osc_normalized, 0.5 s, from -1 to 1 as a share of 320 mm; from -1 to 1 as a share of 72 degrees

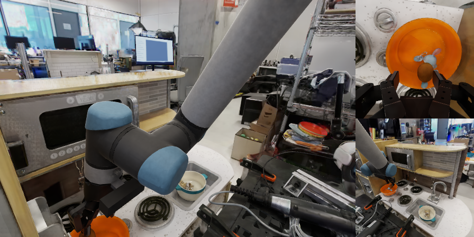R 567 285 178, 18 10 -98, -14 99 8, 56. Camera 234 393 572, 61 -70 -37, -74 -67 5

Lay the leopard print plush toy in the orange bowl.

[-0.007, -0.017, 0.007, -0.004, -0.015, 0.000, -0.33]
